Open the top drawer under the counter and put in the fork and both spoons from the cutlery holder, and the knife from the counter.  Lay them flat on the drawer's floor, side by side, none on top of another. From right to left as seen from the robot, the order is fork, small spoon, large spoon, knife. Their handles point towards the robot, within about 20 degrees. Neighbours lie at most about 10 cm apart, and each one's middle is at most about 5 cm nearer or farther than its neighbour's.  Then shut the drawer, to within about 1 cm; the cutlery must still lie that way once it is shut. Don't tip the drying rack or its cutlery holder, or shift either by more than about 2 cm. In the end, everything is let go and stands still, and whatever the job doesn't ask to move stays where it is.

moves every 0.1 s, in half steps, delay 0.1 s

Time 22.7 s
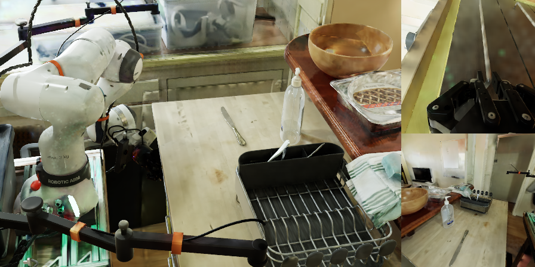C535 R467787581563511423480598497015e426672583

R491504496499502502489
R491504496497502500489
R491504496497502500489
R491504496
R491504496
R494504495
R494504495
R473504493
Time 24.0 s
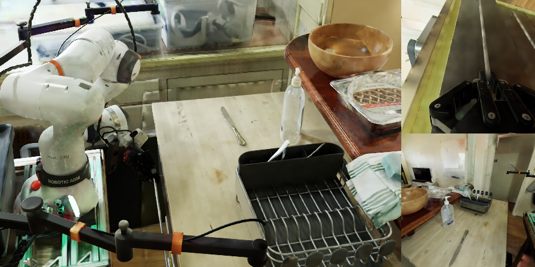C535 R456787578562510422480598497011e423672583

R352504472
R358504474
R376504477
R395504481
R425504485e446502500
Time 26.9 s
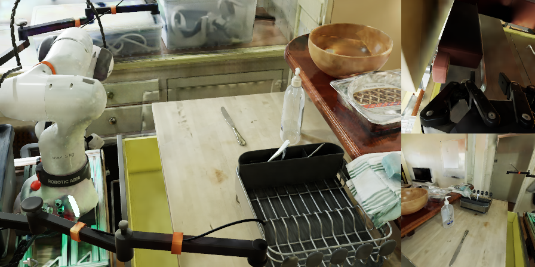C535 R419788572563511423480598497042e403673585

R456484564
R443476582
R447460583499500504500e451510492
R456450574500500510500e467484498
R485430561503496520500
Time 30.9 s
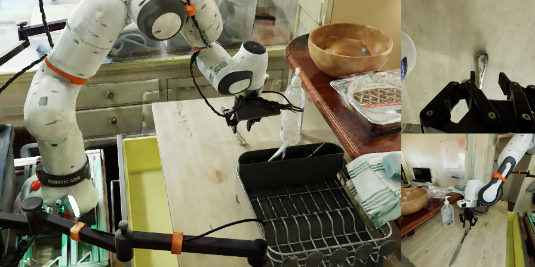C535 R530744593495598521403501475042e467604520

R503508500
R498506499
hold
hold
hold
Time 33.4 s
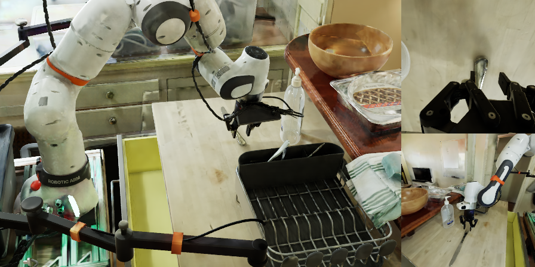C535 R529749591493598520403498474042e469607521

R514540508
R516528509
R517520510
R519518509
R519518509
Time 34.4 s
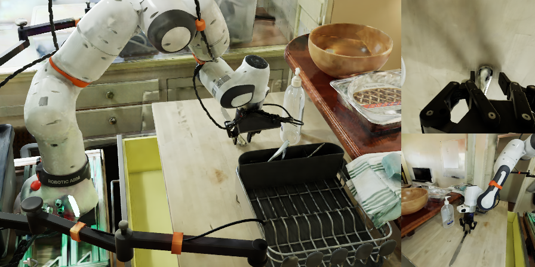C535 R531755592494598521403499475041e472611521

R500498503500498500460
R496500499500498500470
R495500496500498500476
R495500496500498500476
R495500496500498500476
R495500496
R495500496
R495500496
R495500496
R495500496
R495500496
R495500496
R495500496
R495500496
R495500496
R495500496
R495500496
R497480498
R497460498
R492442494
R488426493
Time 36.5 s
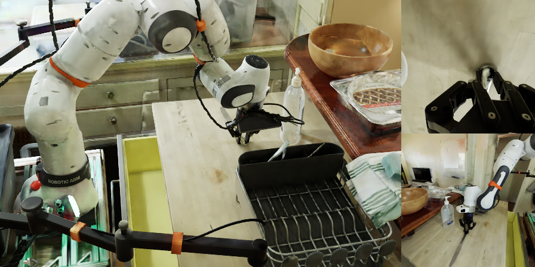C535 R532754593495598522403500475025e472611521

R451418482494494501490
R418416467492490501490
R369420449487484501490
R335424432483480500490
R309432416480478497490
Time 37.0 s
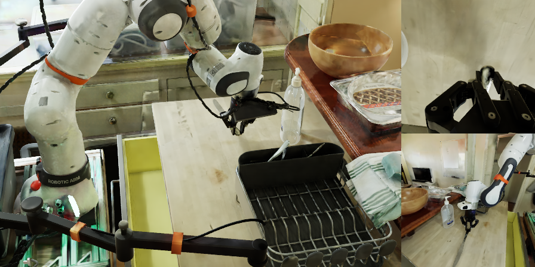C535 R524745593495598519405501469025e465603521

R299438406476476495490
R297448399474478491490
R302456395474482488490
R313468394469490488490
R323476393468494486490
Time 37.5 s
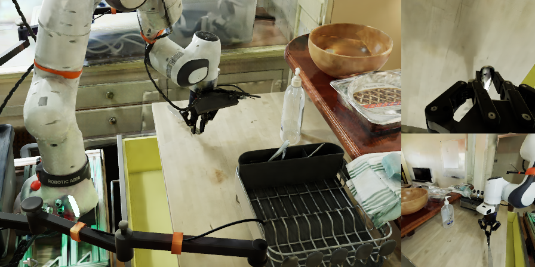C535 R490739583492600506411496455025e445588520

R340492394463510486490
R351506392459524485490
R375522399456540485490
R393532410456554485490
R417542434462566485490
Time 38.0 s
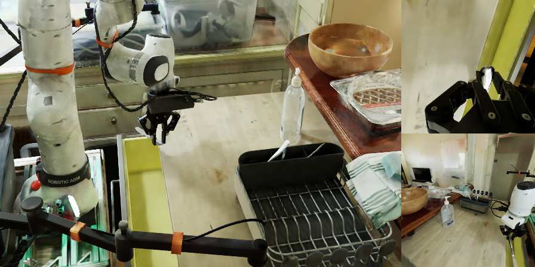C535 R461741569496599484407491464025e430582522

R429552458466574485490
R441566486475582484490
R449574510480588483490
R463582537487594481490
R470584558492598477490
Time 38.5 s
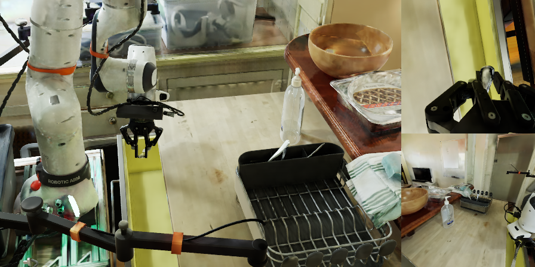C535 R448751564495595470401499511025e437586528

R480584579500600473490
R483584594507600470490
R490576606514598471490
R493568611518594471490
R496566611522586476490
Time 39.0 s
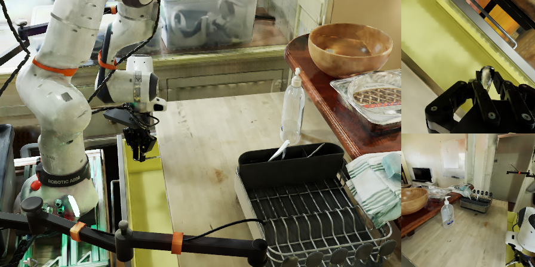C535 R444765580495597477426512566025e445598544

R497566609525580479490
R500574592523568485490e460570599
R502584576521560488490
R502590556517550490490
R501594546516544492490
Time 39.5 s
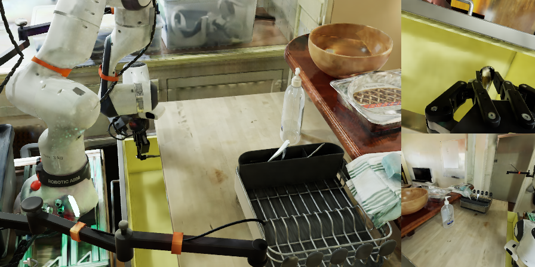C535 R444777598500600494463506593025e440610561

R500594534512536494490
R500596527509532494490
R501584518505522496490
R502574511504514498490
R502560507503510500490
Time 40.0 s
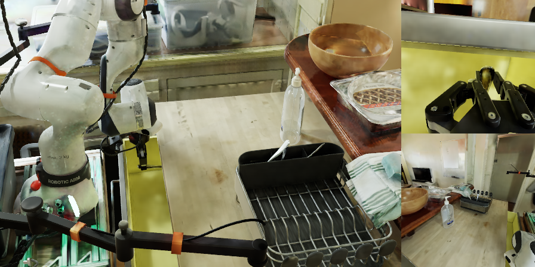C535 R443793603504600500480501598025e431625575

R503548502502508501490
R503530502502508501490
R500516503502508501490
R499506502502508501490
R497500500502508501490
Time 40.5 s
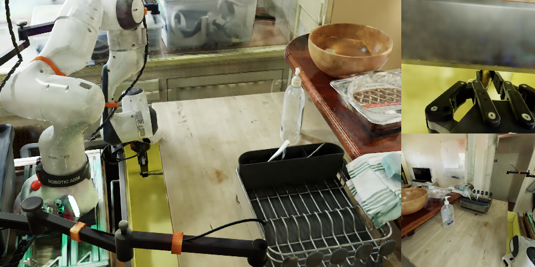C535 R444800604504600500480500598025e431633579

R498498499500508500490
R497498498500508500490
R497498498499506502490
R495498496
R495498496
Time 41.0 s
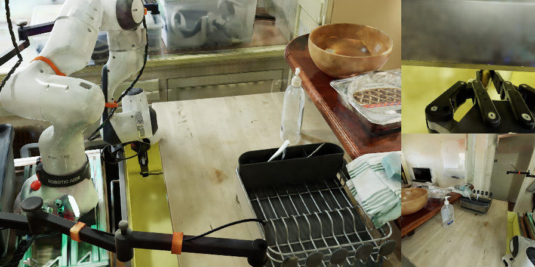C535 R444800604504600501482500598025e430633579

R495498496
R495498496
R496498495
R496498495
R499498494
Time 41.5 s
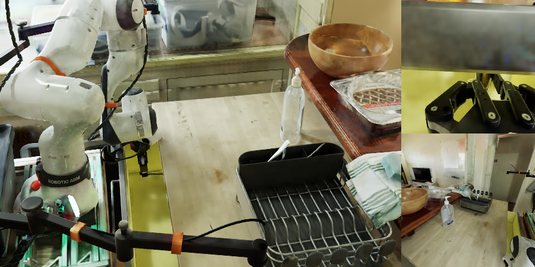C535 R444800604504600501483500599025e430633579

R501496496
R502496497
R501496498
R501496498
R500496500
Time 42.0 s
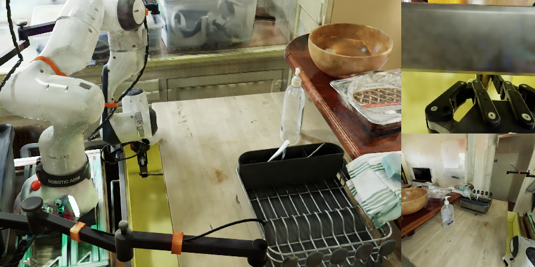C535 R444801604503600500484500599025e431633578

R500496500
R500496500
R500496500
hold
hold
hold
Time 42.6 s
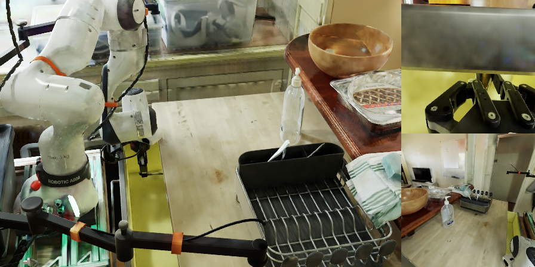C535 R444800604503600500483501599025e431633578

hold
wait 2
R502500501501500498514
R502500501501500498513
R502500501501500498513
R502500501501500498507
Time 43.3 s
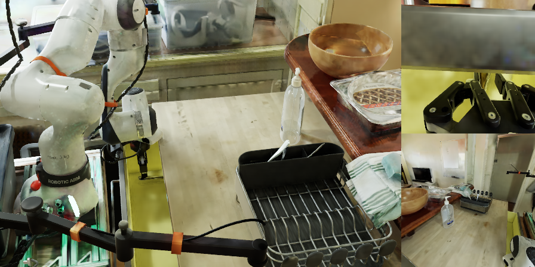C535 R444800604503600500483500599038e431633578

hold
hold
hold
hold
hold
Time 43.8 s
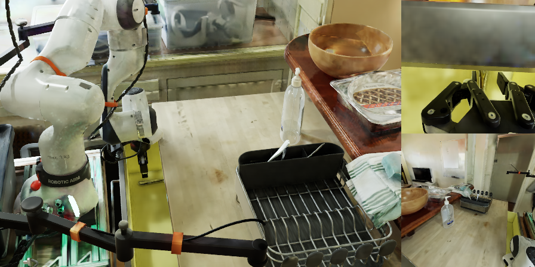C535 R444800604504600500483501599038e431632578

hold
hold
R500480500
R500458500
R501434496499500502500
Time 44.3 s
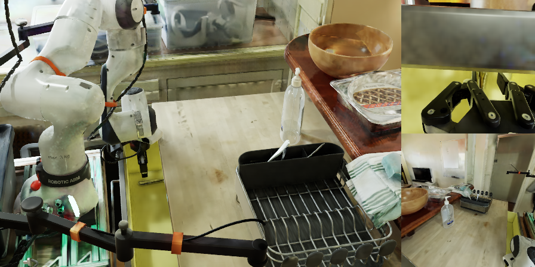C535 R444799604504600501483500598038e430631578

R501414491498496503500
R501404481495488506500
R500400473494480508500
R500396463491474509500
R499392457491470509500
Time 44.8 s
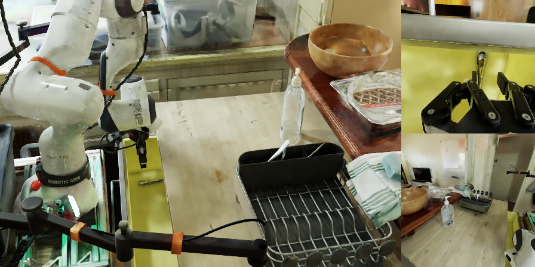C535 R443787603502600500479500598038e433619571

R500382448489460505500
R505370442489452502500
R520360428487436498500
R536352417485426494500
R559360412484420491500
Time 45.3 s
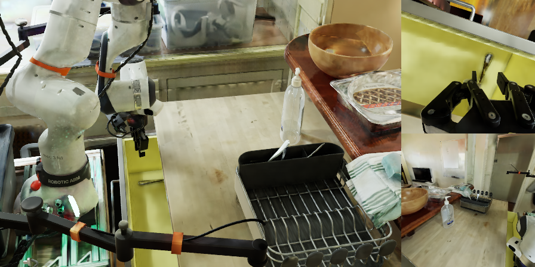C535 R443768595500600495454505589038e438602554

R575372411484418488500
R596386412483414490500
R608394413480410490500
R620402417480408493500
R626408421479408495500
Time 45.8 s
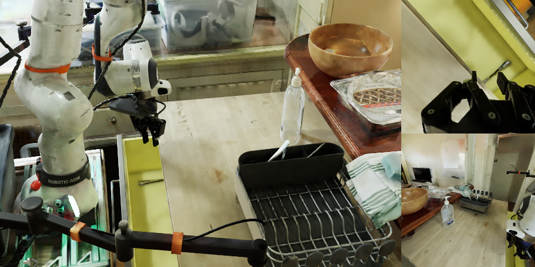C535 R457748580509599487416514553038e434586533

R630412424480408497500
R631416425480408497500
R634418424478408499500
R637420424478408499500
R640420424477408501500
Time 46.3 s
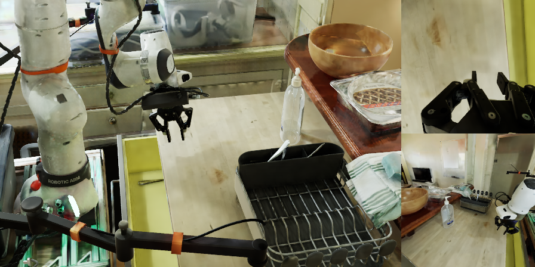C535 R479735567518597484402518498038e426581520

R641420425477408501500
R646418425476408500500
R649418428476408500500
R652418427475406497500
R653420426474406496500
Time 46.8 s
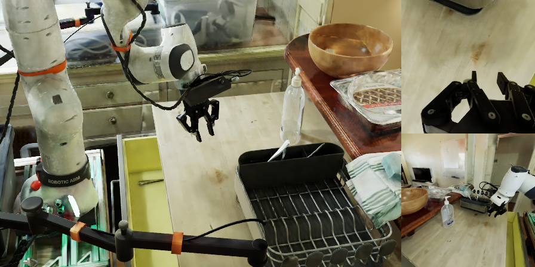C535 R505721552527595485422512438038e422578512

R655420427475406494500
R655422427473406493500
R657424427473406490500
R656426425471406489500
R647434431471414489500
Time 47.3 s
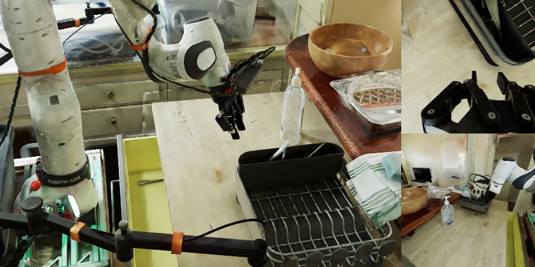C535 R526710540536593489464503407038e422578508

R639444435472420487500
R617460451475436490500
R599472463480450490500
R571486477486468495500
R551494488492482497500
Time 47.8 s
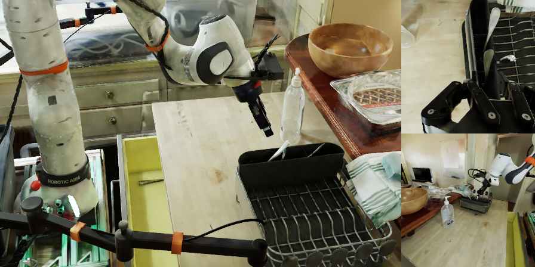C535 R544700530546589494505490401038e425579506

R537498493494490498500
R534498495497494498500
R532498494
R532498494
R527500493
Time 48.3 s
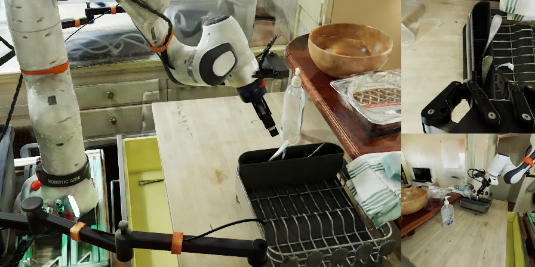C535 R547700530547588494510488401038e427579506

R519502494
R510502500
hold
R496498505
R496498502
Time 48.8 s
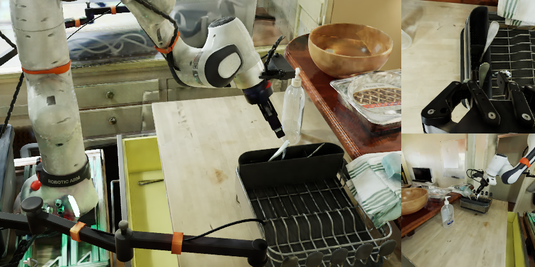C535 R550700529547588494511487401038e430580507

R496496499
R496496499
R496496499
R496498499
R496498499
R496498499
R496498499
R496498499
R496498499
R496498499
R494498498
R494500498
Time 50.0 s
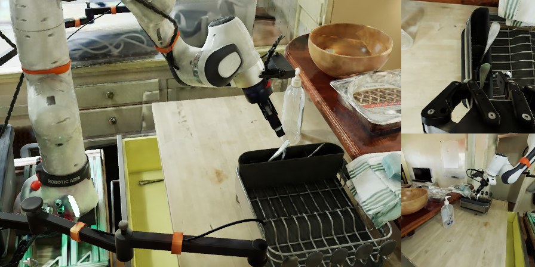C535 R550700529547588494511488401038e429580507

R494502498
R494502498
hold
hold
hold
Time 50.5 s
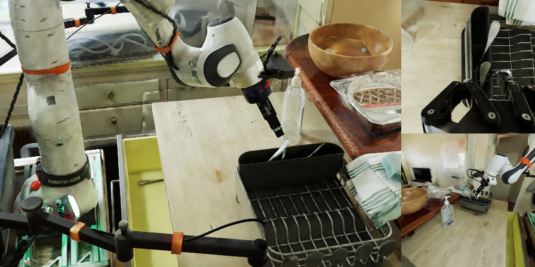C535 R550700529547588494511488401038e429580507

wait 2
R513522492498502499500
R523546485498504499500
R533564485
R544576487
R552572496
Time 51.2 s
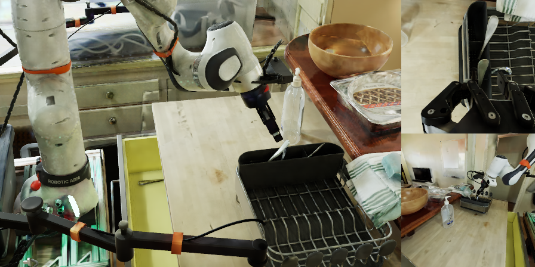C535 R549704527547588492510486401038e431580507

R554562500
R549544504
R541528505
R532516506
R528510506
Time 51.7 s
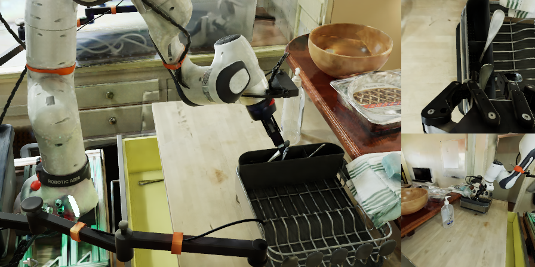C535 R553712526546588492509487401038e440584509

R525508506
R522508504
R515508503
R508506503
R503504500500502500463
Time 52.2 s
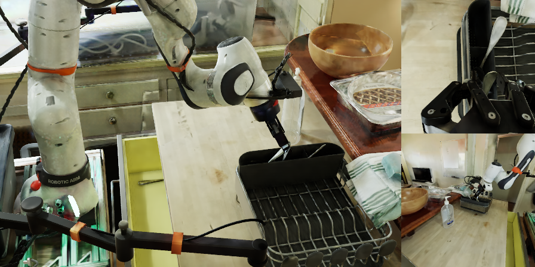C535 R556712527548588493509487401038e443585510

R498502499500502500463
R496500499500502500465
R496498502500500500475
R495496504500500500477
R495496504500500500477
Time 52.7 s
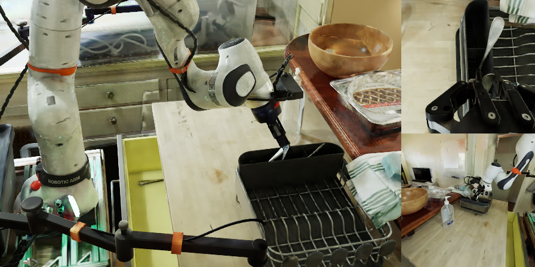C535 R557713526548588493509487401023e443585510

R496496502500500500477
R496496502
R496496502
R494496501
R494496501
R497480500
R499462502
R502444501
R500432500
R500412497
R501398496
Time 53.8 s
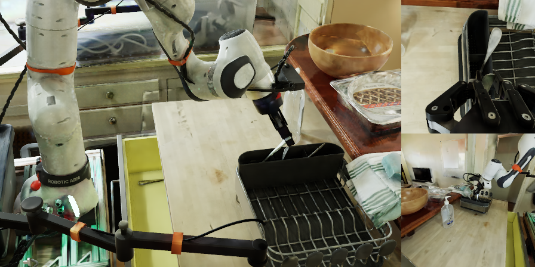C535 R558706528549587493508488401023e439583510

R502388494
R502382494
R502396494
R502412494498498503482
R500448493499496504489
